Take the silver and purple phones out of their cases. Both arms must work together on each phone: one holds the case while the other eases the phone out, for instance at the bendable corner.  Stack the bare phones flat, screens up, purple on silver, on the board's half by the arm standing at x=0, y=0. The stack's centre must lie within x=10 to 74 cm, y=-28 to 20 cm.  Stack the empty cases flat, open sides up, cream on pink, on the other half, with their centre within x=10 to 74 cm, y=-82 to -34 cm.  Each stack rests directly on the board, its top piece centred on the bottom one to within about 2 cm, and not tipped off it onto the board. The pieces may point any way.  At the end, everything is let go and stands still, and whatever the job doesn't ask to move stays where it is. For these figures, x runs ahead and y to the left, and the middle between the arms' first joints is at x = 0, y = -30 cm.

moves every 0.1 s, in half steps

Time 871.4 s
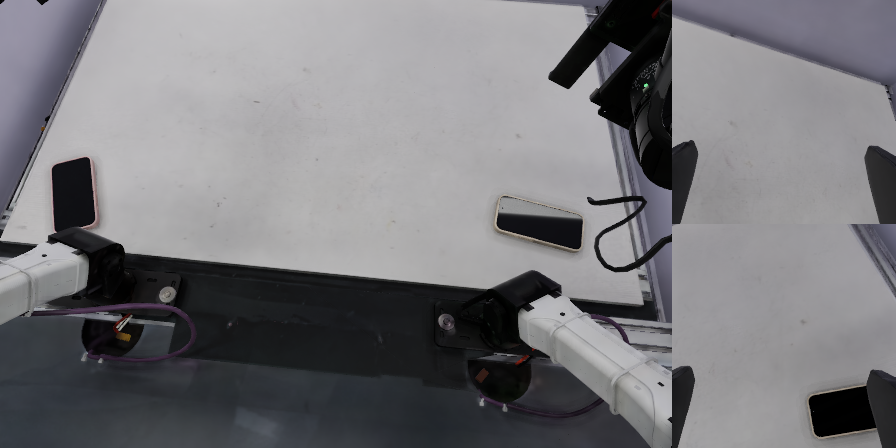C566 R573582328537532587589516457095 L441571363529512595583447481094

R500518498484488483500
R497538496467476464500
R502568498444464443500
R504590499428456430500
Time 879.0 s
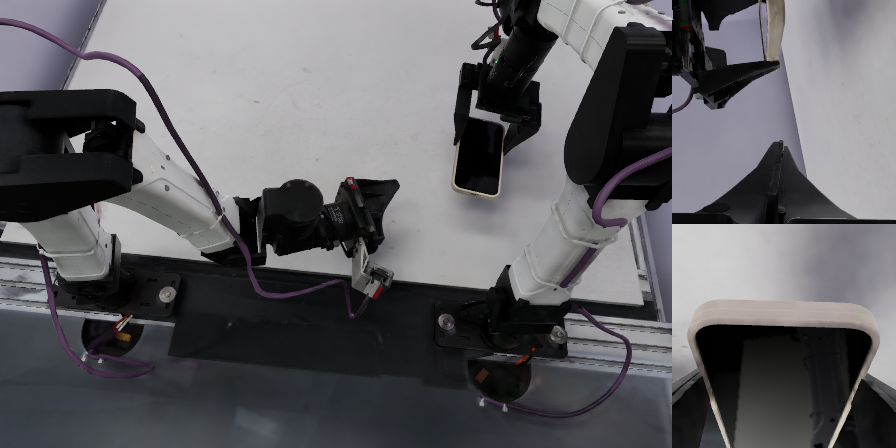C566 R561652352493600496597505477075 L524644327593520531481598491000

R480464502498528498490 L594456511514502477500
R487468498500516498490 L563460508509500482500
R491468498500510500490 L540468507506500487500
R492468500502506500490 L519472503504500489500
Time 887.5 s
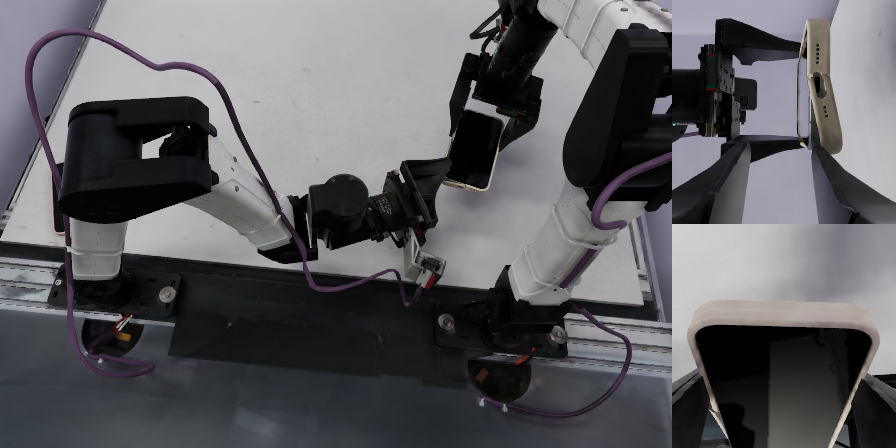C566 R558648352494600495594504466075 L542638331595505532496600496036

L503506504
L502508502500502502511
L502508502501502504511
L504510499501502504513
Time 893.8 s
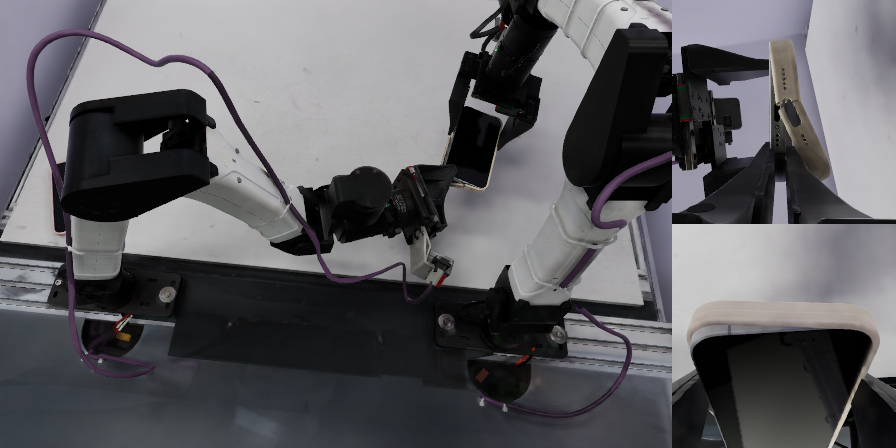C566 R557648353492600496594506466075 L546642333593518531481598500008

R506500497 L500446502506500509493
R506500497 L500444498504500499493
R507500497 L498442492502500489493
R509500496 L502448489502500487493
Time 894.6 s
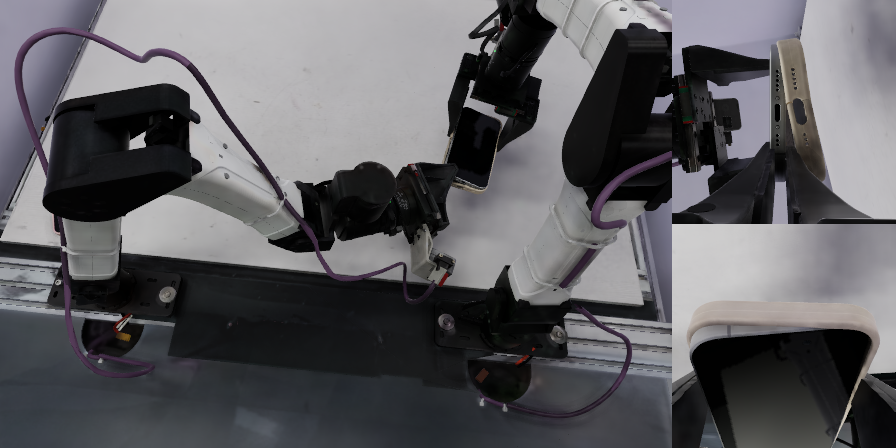C566 R557647352492600495594505466075 L546641332593521531479598498008

R505500503 L502456491506502489493
R505500503 L502456491506502489493
R505500503 L502456491506502491493
R503502504 L500458492506502491493
R503500504 L500458492506500491493
R501500506 L501460494506500491493
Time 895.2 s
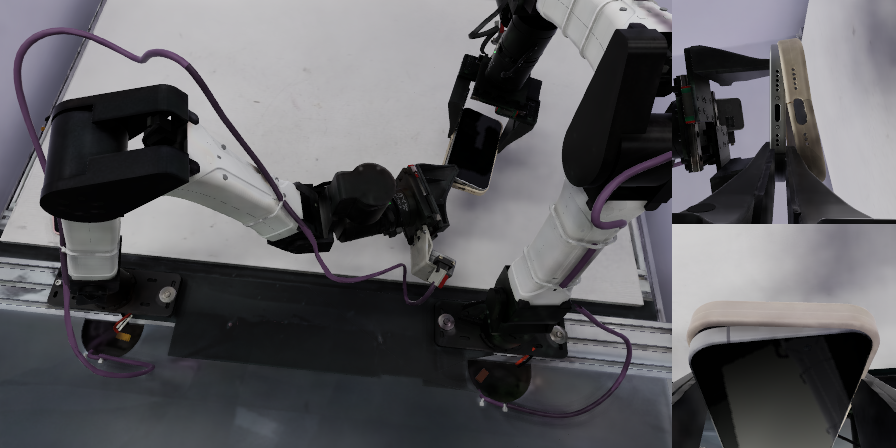C566 R557647351493600493594505465075 L546640331593520531480598498008

R502502508 L502462498506500491493
R502502510 L502472502505500493493
R502502510 L501476506503500493493
R502502508 L502482508503500493493
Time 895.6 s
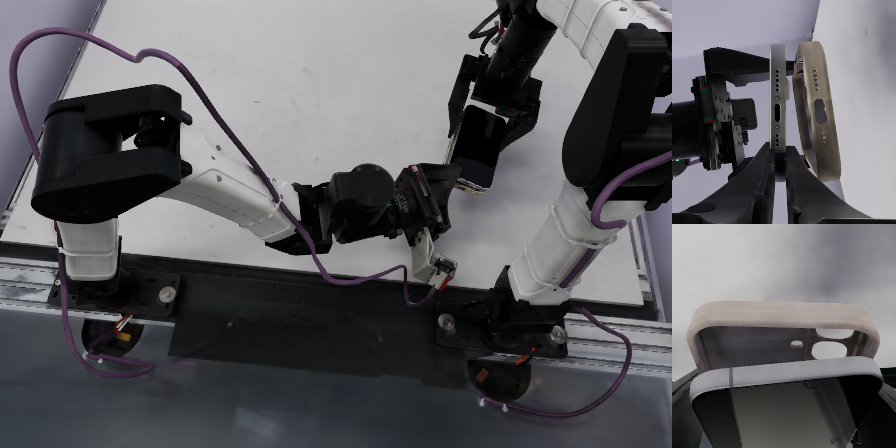C566 R557647352493600494594505465075 L546637330594518530481598500008

R501502506 L501486506
R501500504 L501490506
R500500502 L501494504
L502498502
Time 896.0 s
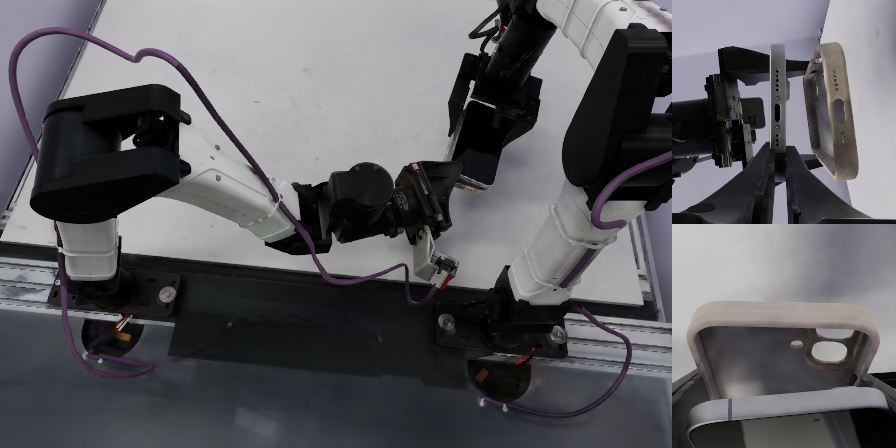C566 R557647352493600495594505466075 L546635330594516531483599501008

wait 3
R503500506
R508500511496498501490
R518502539
R527506566498498498490
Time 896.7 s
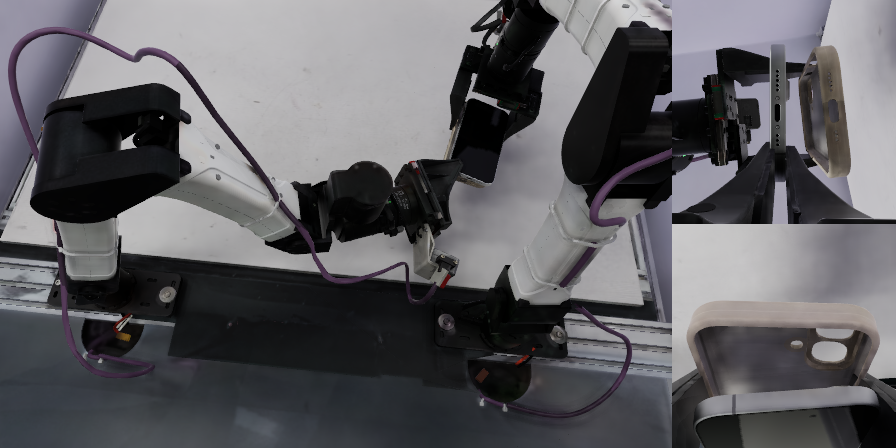C566 R558646357493600498594506466075 L546635331594515531484599501008

R537528597500498498490
R543548610501498496490 L503504495
R544578602501494494490 L503502495
R541604588500494490490 L501502496
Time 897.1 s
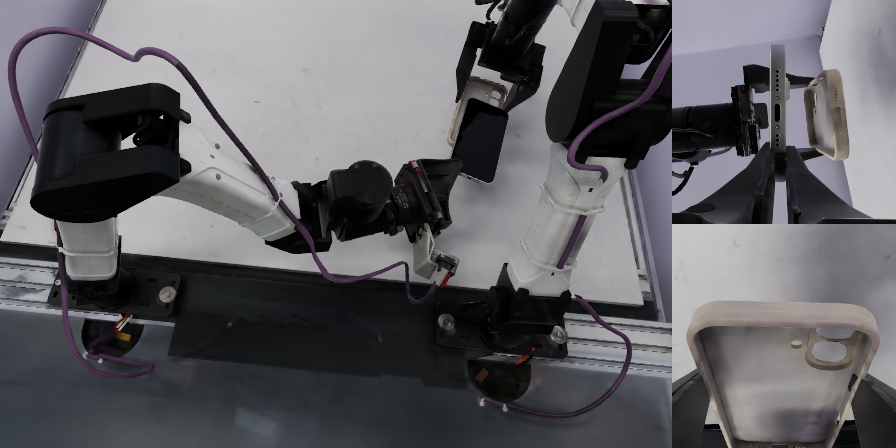C566 R564652373495600501594506467075 L546635331594515531484599501008

R533622555496492489490
R525628534494492489490
R519610517495494493490
R515594501493496495490
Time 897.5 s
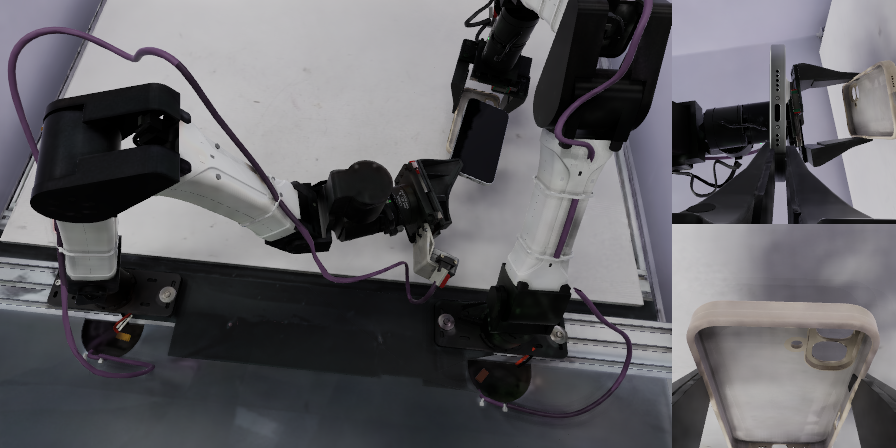C566 R567666379498600500596502470075 L546635330594515531484599501008

R510574490491498498490
R508558486491500498490
R508546486491500498490
R507538484491500498490
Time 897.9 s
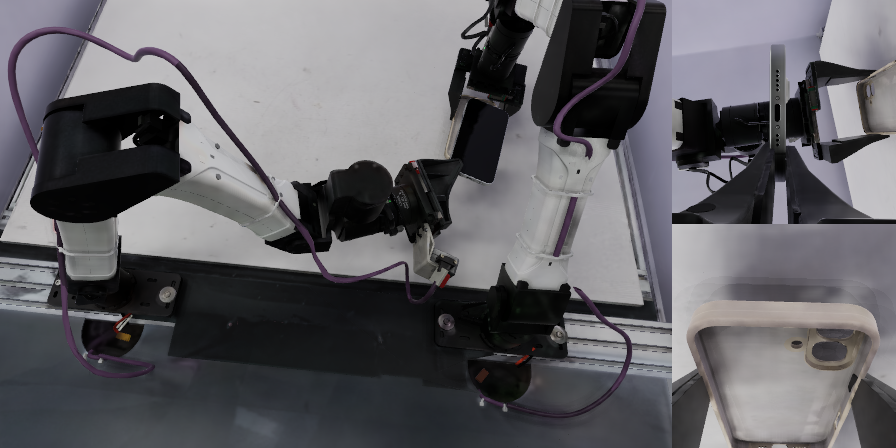C566 R567671380499600501596502471075 L546635330594515531484599501008

R507534484489500498520
R506534480489500498520
R506534478487500498519
R505534475485500499500
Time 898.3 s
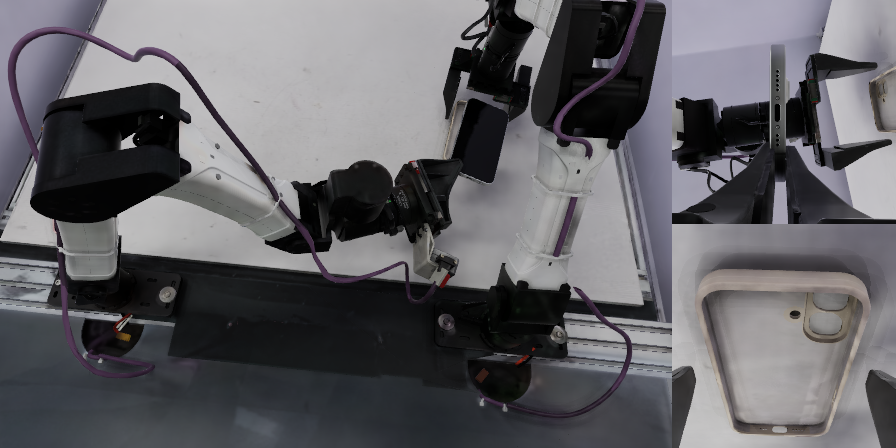C566 R567671379499600501596501471094 L546635330594515531484599501008

R507522470484502499500
R504506467484502499500
R502464469486502501500
R500434469488502500500
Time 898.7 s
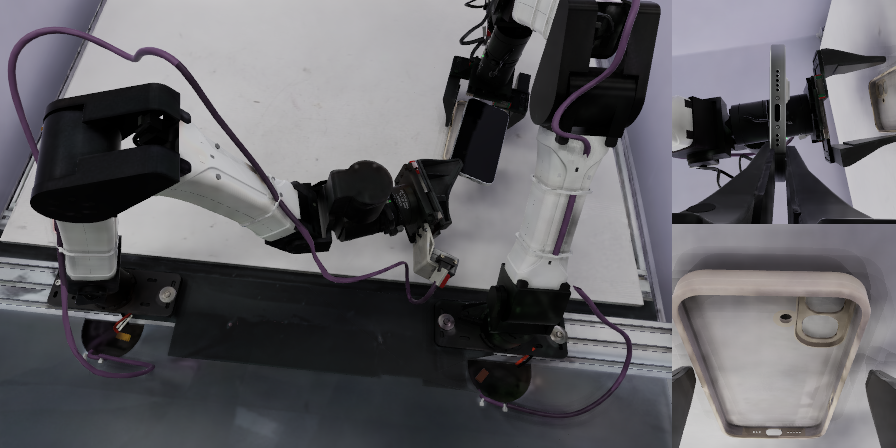C566 R567673376499600495596499471094 L546635330594515531484599501008

R498384470496502501500
R497342476506502499500
R493304475516502501500
R489280474523502502500
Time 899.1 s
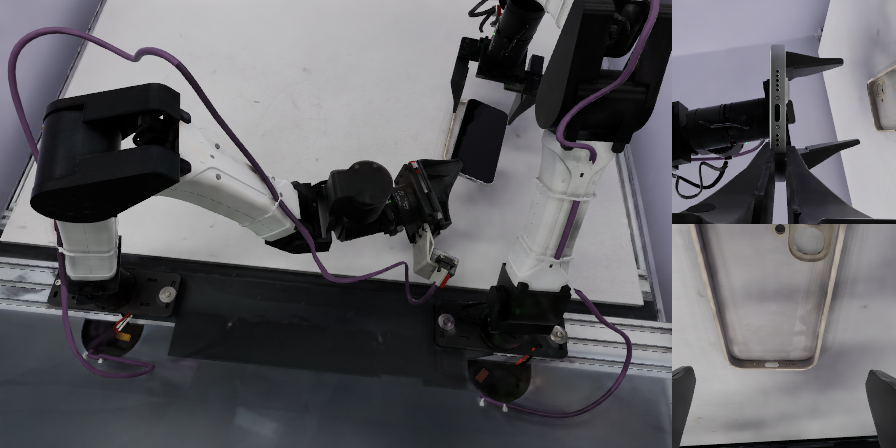C566 R567656375499600497596500471094 L546635330594515531483599501008

R478296461522504508500
R467322445515504515500
R458380406498508521500
R453422381484510525500
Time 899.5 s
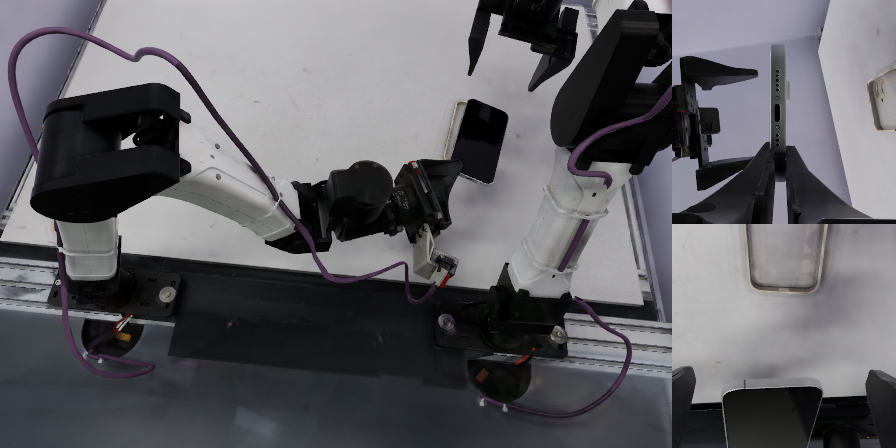C566 R566633372497600507596505471094 L546635330594516531483599501008

R457456382480510524500
R464474395480510522500
R471482434487508515500
R479488463492508512500
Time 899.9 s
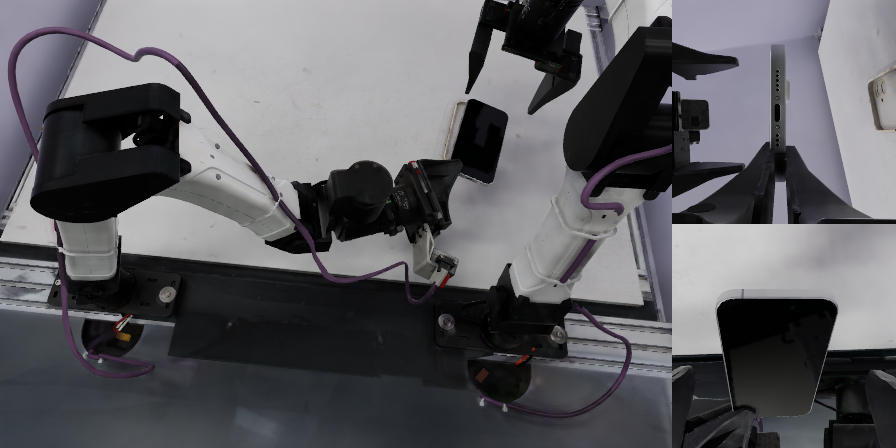C566 R562629357489599499594510469094 L546635330594516531483599501008

R484488481496506509500
R487488484497506507500
R489488484497506507500
R489488484497506507500
